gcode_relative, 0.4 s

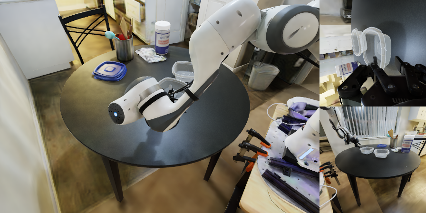R 601 165 85, 11 -87 -48, -5 48 -88, 46. Camera 242 696 641, 42 -60 -69, -80 -60 3

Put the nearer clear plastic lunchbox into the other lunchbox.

G91 G1 X2.0 Y-0.6 Z-1.9 A-0.7 B0.2 C0.1 S46.2
